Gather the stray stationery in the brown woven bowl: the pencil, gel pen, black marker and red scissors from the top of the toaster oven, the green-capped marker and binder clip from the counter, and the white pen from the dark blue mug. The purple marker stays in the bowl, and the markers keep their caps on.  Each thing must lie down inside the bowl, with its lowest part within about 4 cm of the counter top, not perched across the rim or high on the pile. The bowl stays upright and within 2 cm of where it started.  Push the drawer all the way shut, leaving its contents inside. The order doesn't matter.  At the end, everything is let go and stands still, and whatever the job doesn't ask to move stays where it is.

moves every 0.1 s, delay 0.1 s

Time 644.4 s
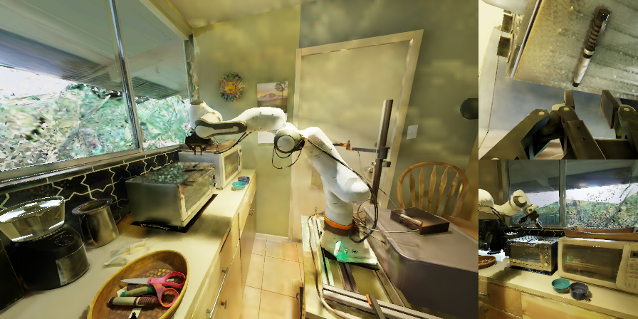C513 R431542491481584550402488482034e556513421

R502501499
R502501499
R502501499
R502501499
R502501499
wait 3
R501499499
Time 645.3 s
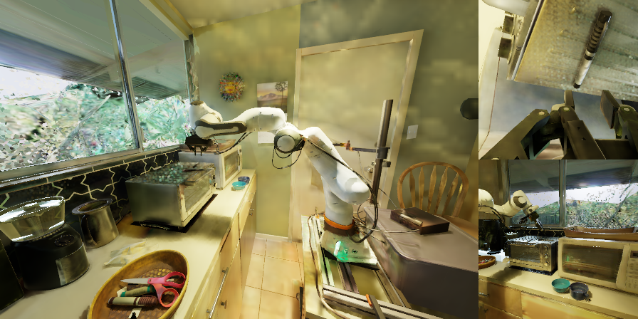C513 R432543491481585550402488483034e556513421

R500499499
hold
R499500498
R498500498
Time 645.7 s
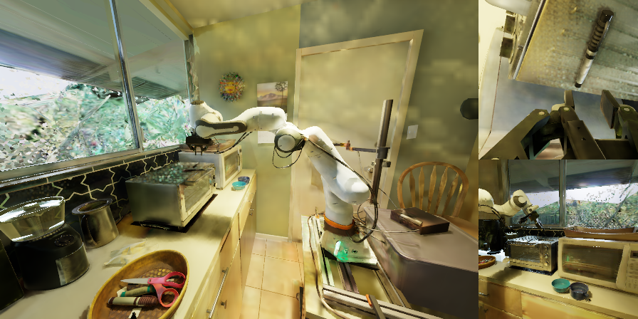C513 R432543491481585550402488483034e557513421

hold
hold
hold
hold
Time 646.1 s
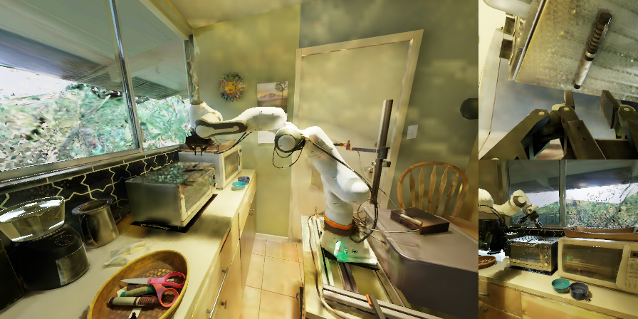C513 R432543490481585550402488482034e556513421

hold
R493507503502500500500
R486515504
R480524506504500499500
R475530509505500499500
R477529511505500499500
R480525512504500498500
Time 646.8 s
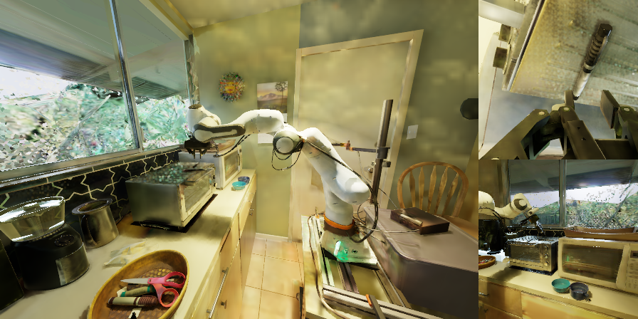C513 R429551490482585550402491481034e554516421

R486520513503500497500
R491517514502500497500
R495515513501500496500
R497514510501500496500e488520508
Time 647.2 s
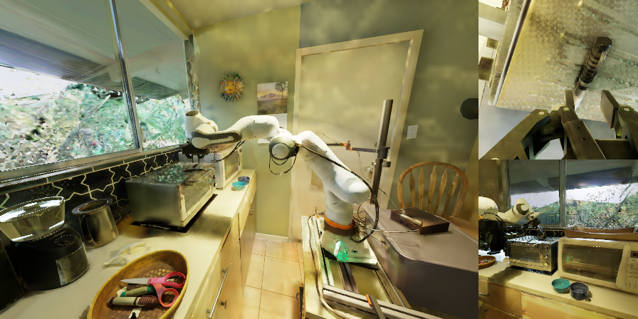C513 R426556492484585551402492482034e551521422

R498512508
R498511506
R499507505
R499504505
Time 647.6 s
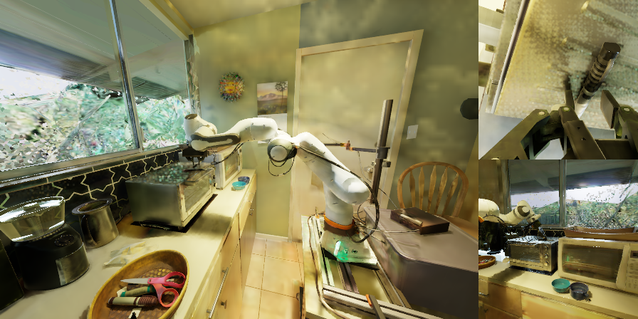C513 R426560493486585551402494482034e549523423

R499503505
R499503505
R499503505501499499466
R499503505501499499466
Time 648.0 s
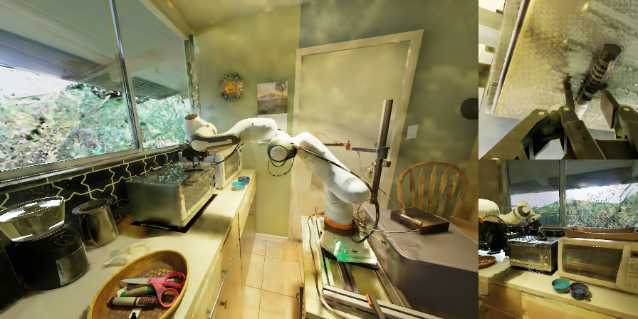C513 R426560493486585551402494482030e549523423

R499503505501499499470
R498502504501499499480
R498501503501499499489
R498501502501499499489
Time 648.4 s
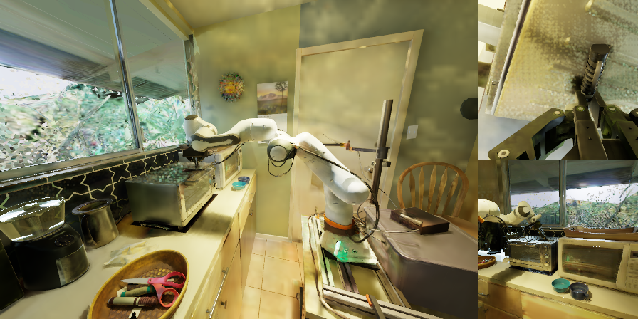C513 R426561494486585550402494482012e549523424

R499501501501500499489
hold
hold
hold
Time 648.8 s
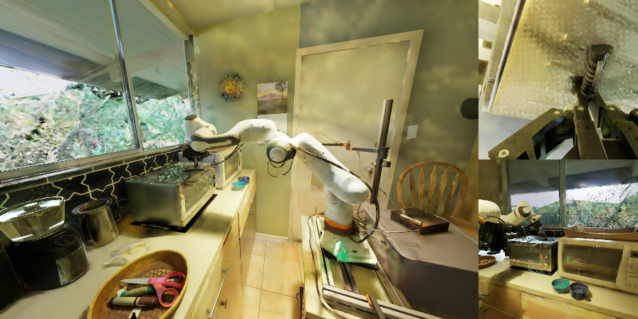C513 R426560494486585551402495481011e548524424

hold
hold
hold
hold
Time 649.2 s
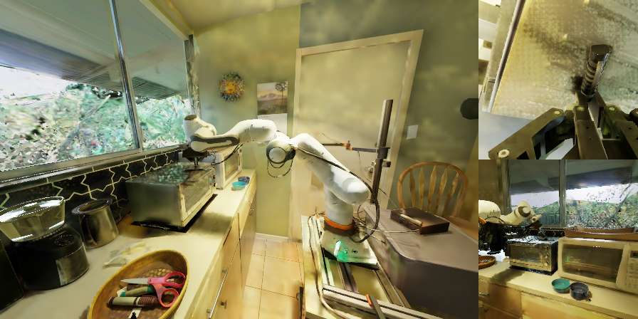C513 R426561494486585551402495481011e548525424

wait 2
R503492498
R506483497
R510468494500498500490
R513453490501496501490
R516446470502491500490
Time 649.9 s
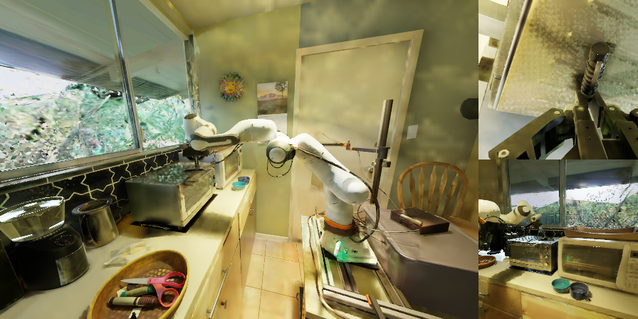C513 R427558494487585551402496482011e549524423

R518444450502487499490
R516462427501483497490
R513480413501482497490
R511496409502480497490
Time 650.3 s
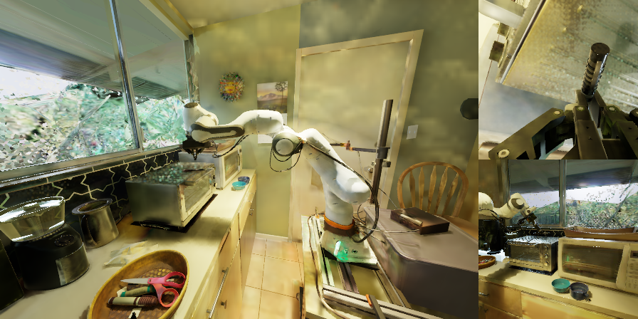C513 R428544478482583552405498469011e555514417

R508504411502479498490
R508507414502479498490
R508506416502478499490
R508504418503477499490
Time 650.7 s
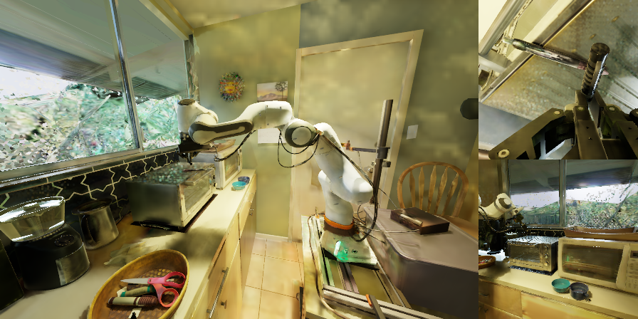C513 R427546454476583550412503453011e562506409

R507502418503476499490
R507503419503476499490
R506504419503476499490
R505508421503475499490
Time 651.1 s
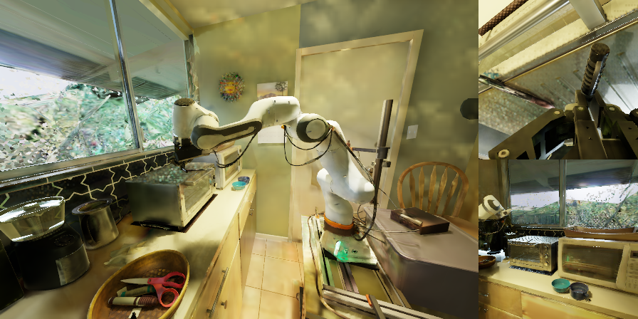C513 R426549427468583547424508435011e567502404

R504511422503475499490
R504515424504475499490
R503519426504474499490
R503524428504474499490
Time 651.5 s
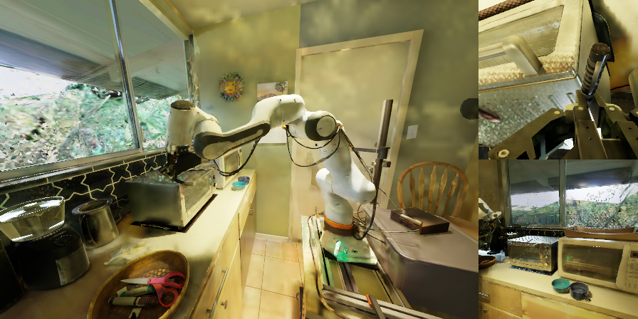C513 R426555402461582541442514419011e569501399

R502528430503474499490
R501534433503475500490
R499539434503475500490
R498546438503476500490
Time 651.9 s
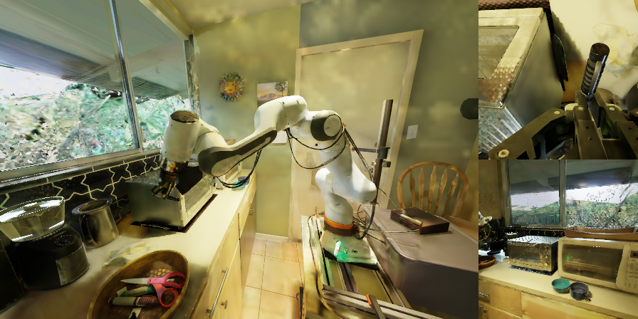C513 R426566380455582534465519408011e569501395

R498551440503477499490
R498556444502479500490
R497558448502480500490
R497558458501483500490
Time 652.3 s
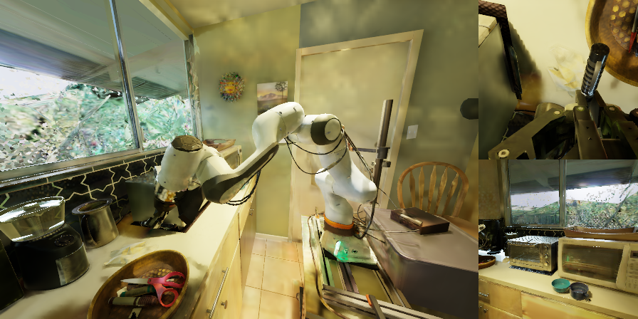C513 R427583361451583527486523404011e566505391

R497556468501485501490
R496549480500489501490
R496542489499491502490
R496533495499494502490
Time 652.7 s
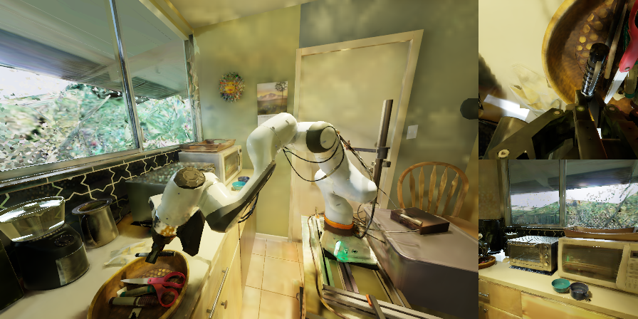C513 R427605351449583522501526403011e560512388

R496526499498497503490
R497519500498499503490
R497515500497500504490
R498511499497500504490
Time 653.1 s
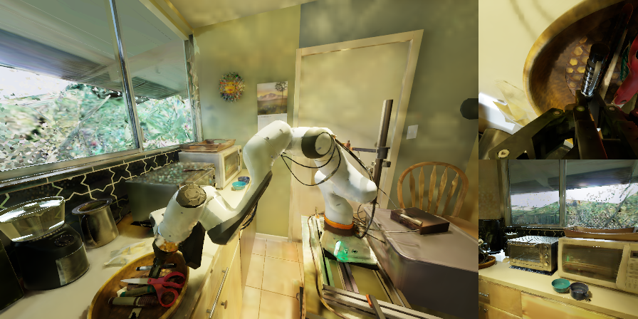C513 R426613351450584521504527404011e557515387

R498509499497500504490
R498503499497501504490
R498498499497501504490
R498494499497501504490
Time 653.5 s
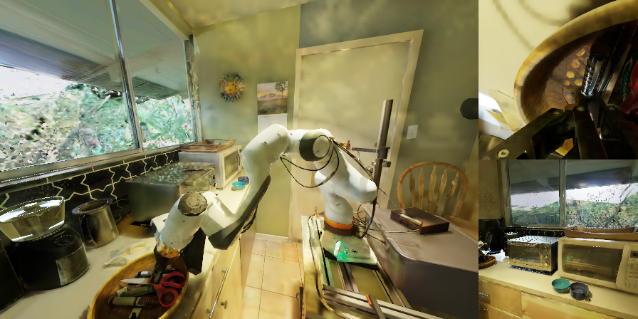C513 R426618351449584521504527404011e555517386

R499493498497501503490
R499493498497501503514
R499493498497501503511
R499494499497501503511
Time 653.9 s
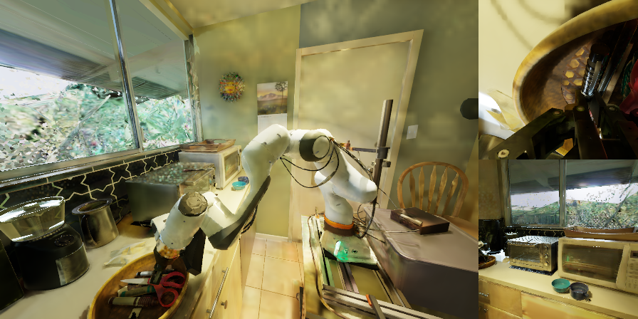C513 R426618350448583520504526404016e555517386

R501495500
R503496501
R504497502
R504497502
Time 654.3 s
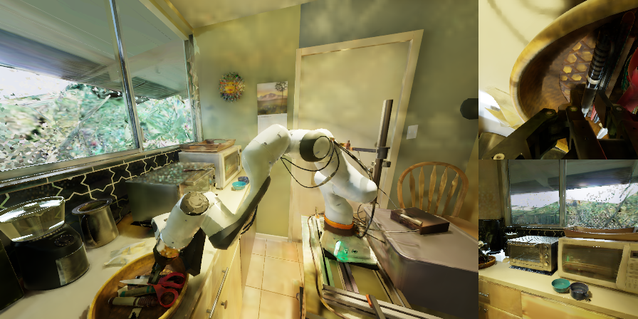C513 R425617350447582519502524403023e556517386

R503497502
R502498501
hold
hold
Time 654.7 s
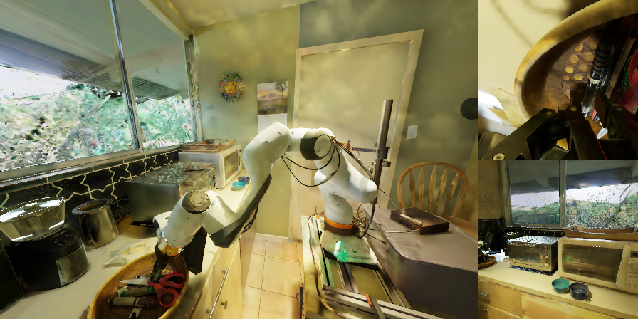C513 R426616350447582519502524403023e556516386

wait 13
R498491500
R498481499
R499462501
R501446504500500498500
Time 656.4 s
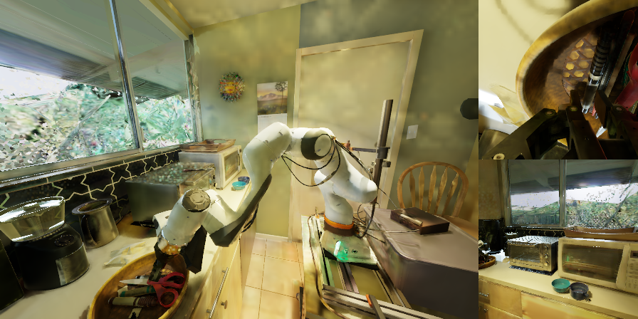C513 R425614350446582519502524403023e557515387

R505430513500500496512
R509421521499499494512
R512419531498499493508
R514422539498498492500
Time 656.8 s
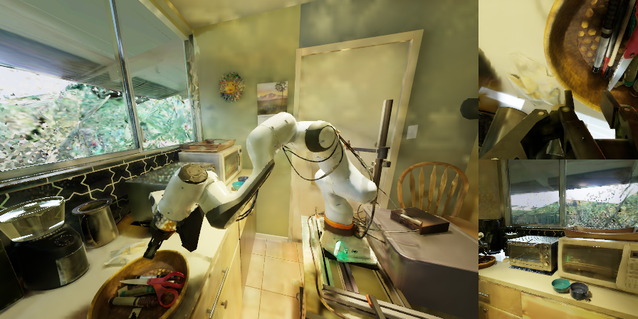C513 R424591354446582518501522402035e563508391

R516427544497498491500
R517432546497497491500
R517436549496497490500
R517440550496497490500
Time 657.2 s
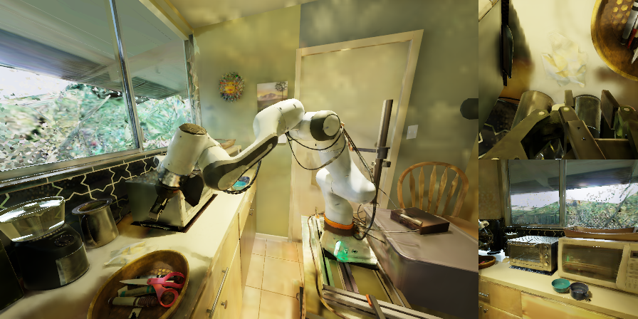C513 R425571367449584517501520402034e569501397

R516445554495497490500
R514449557494496490500
R513456561494496490500
R512461564493495490500
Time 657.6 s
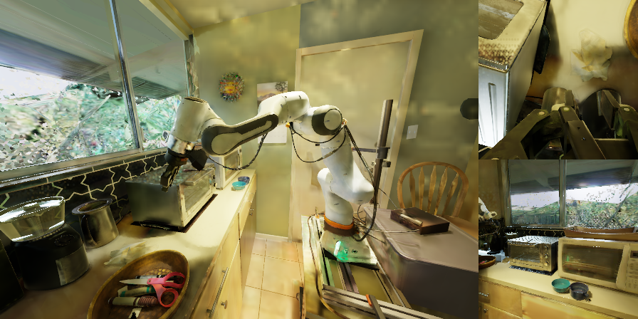C513 R429552389456589514501516401034e575497404

R511468566493495491500
R509473568493495491500
R508481570493495492500
R507486571493495492500
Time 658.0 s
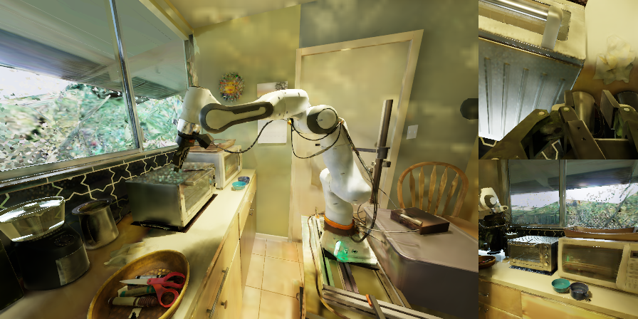C513 R431543410461592510501512401034e576496409

R504492571493494493500
R501496571493494494500
R498499571493494495500
R496500571494494495500
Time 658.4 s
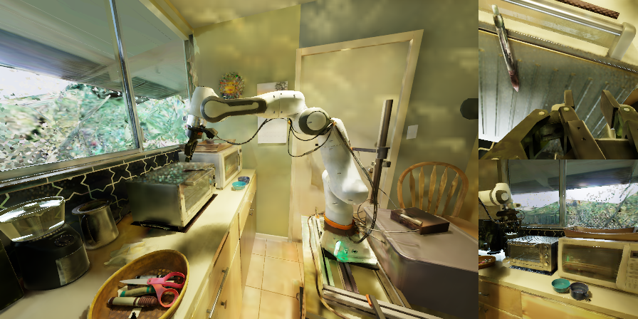C513 R435539436467594507501508400034e574497415

R495500563494494496500
R494499555494494497500
R492499539494494498500
R492499527495493499500
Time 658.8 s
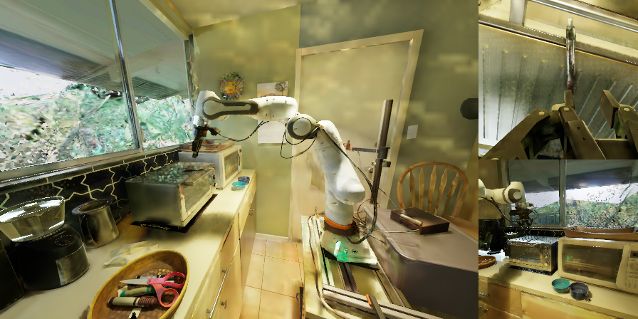C513 R436539458471596505501505400034e568502422

R491499511496493500500
R492499500496494500500
R494499493496494500500
R495499491496494500500
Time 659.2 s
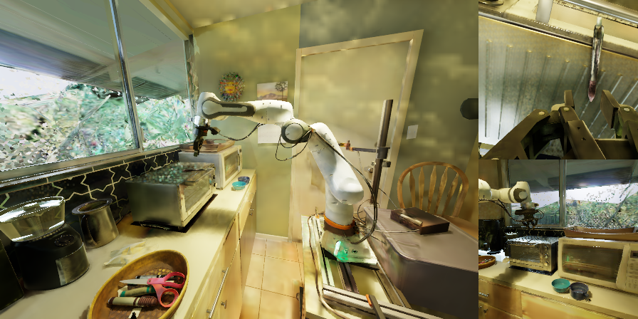C513 R435539465471596504502505400034e564507426

R496500490496494500500
R497500490496494500500
R497501493497495500500
R498501496498497500500
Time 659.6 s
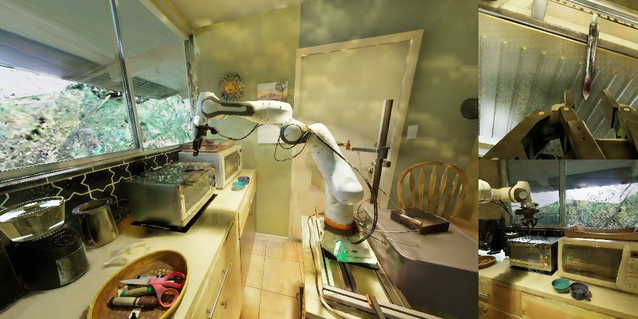C513 R434539463471596500506502400034e563508426

hold
hold
hold
R502499501
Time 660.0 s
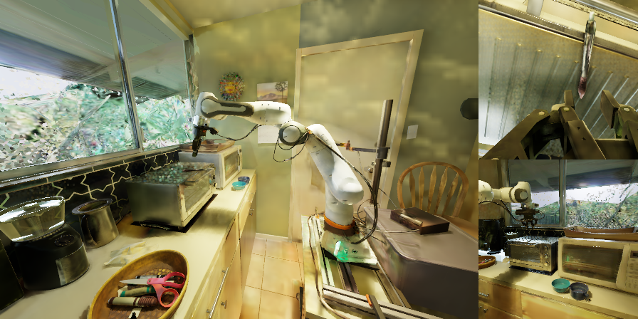C513 R434539463471596499507501400034e562509427

R502499501
hold
hold
hold
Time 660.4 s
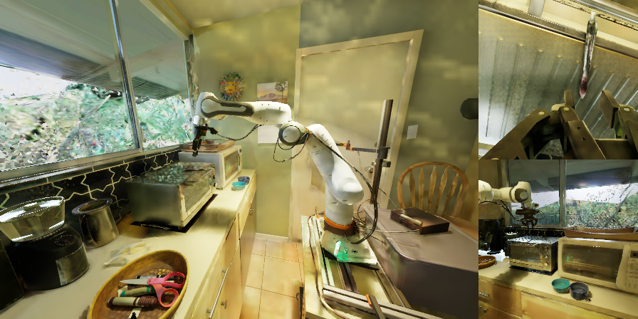C513 R434539463471596499507501400034e562509427

hold
R500508497
R500517494500500499500
R498530491500499498500
R496540489500499497500
R495540489
R495537492
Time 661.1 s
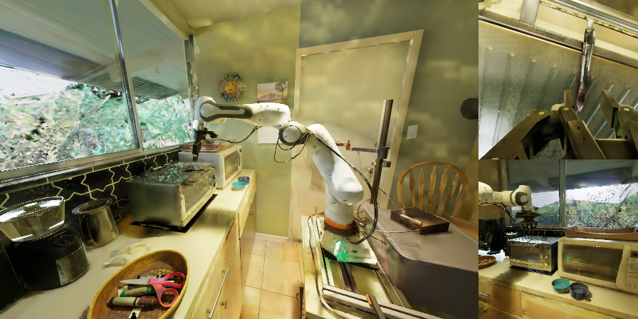C513 R434548461475597497508499400034e562509426

R495532495
R496528497
R498521498
R499516497
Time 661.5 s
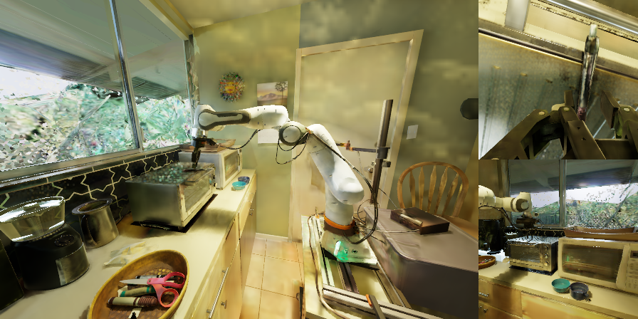C513 R432557460476597497508499400034e562509426

R500511497
R500509497
R501505497
R501502497
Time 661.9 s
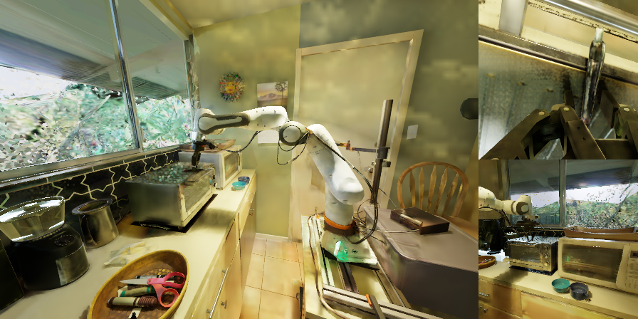C513 R432561460476597497508499400034e562509426

R501501497
R501501497
R501502497501500502466
R501502497501500502466
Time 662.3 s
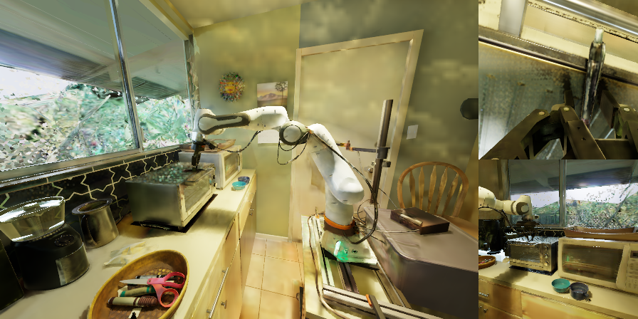C513 R432561460475597497507499400030e563508426

R502502497501500501470
R502503498501500500480
R502503500501500500489
R501503501501500499489
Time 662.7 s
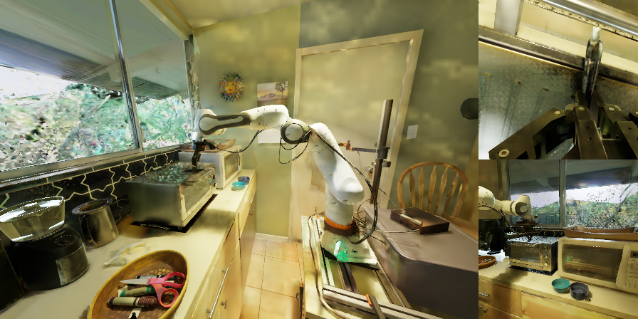C513 R432561459474596498508500400011e564507425

R501503501501500499489
R500503501
R500503502
R500503502
R500503502
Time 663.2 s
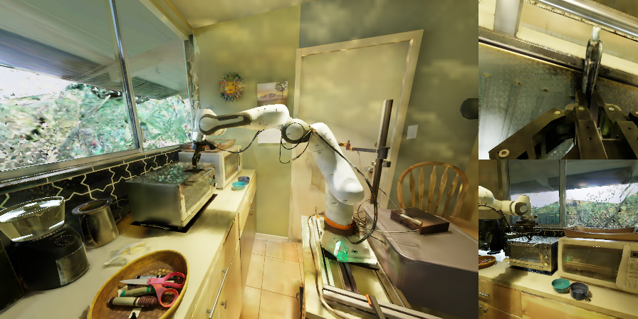C513 R432561459474596498508500400011e564506425

R500503502
R500503502
R500503502
R500503502
R503493501
R506484500
R512468496
R517452492
R516444470
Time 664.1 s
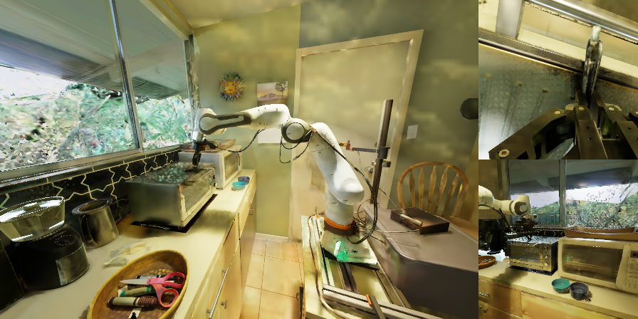C513 R434558459475597499508501400011e565505424

R514444449
R506462427
R499481415499503500490
R495497411499504500490
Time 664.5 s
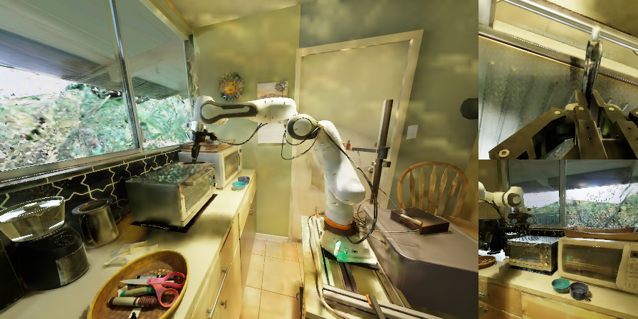C513 R436546441474597498510501401011e569502419

R494505413499505500490
R491507416499505501490
R490507419499505502490
R489509420499505503490
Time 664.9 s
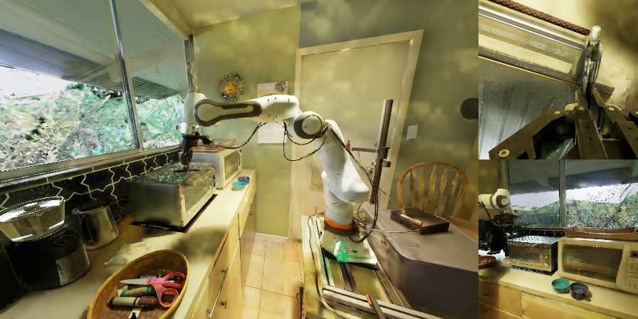C513 R434550416477597498509500400011e569501412

R488512421499505503490
R486519423499505503490
R485525424499505503490
R483534428499505503490
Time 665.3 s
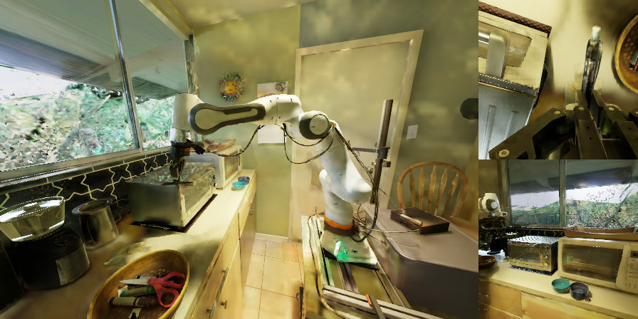C513 R433558388476597499508501400011e567502405

R483539430499505502490
R483546435498505502490
R483551438498505503490
R484557445498505503490
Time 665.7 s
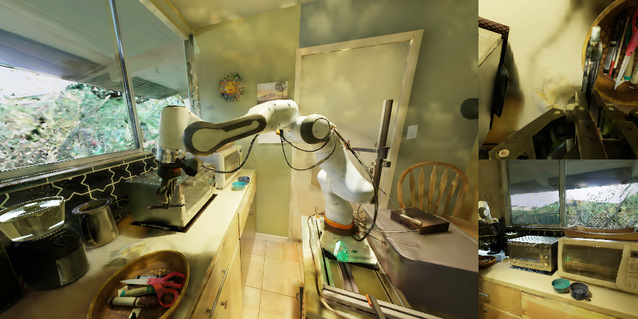C513 R431571369477597500507502400011e563506399

R486561450498505503490
R487561460498505502490
R488560469498505502490
R488552482498505503490
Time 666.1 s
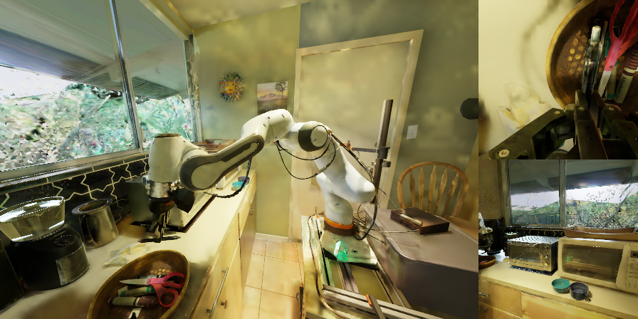C513 R430595352477597500507502400011e557513394

R488545491498505503490
R488535497498505503490
R489528500498505503490
R489520501498504503490
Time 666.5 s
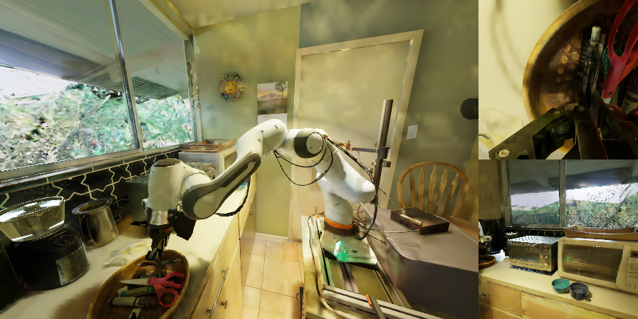C513 R430611350477597500506502400011e553517392

R490516501498504503490
R490512502498504503490
R490509502499505503490
R489503502499505503490
